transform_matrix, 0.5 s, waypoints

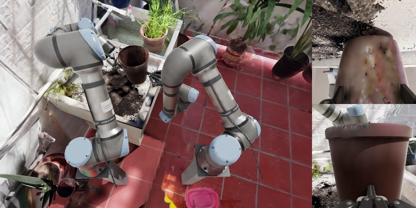R 492 28 243, 53 85 1, 85 -53 0, 0. L 571 160 240, -48 -76 -43, 85 -53 -1, 83. Camera -183 -19 1080, 48 0 -88, -1 -100 -1
right matrix: -0.004 0.847 0.532 0.492 -0.011 -0.532 0.847 0.028 1.000 -0.003 0.011 0.243; gripper: 0.000
left matrix: 0.221 0.847 -0.483 0.571 0.368 -0.531 -0.763 0.160 -0.903 -0.009 -0.429 0.240; gripper: 0.083

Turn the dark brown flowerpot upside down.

right matrix: -0.067 0.846 0.529 0.480 -0.105 -0.533 0.840 0.021 0.992 0.000 0.125 0.287
left matrix: 0.188 0.847 -0.497 0.558 0.312 -0.531 -0.788 0.150 -0.931 -0.007 -0.364 0.305
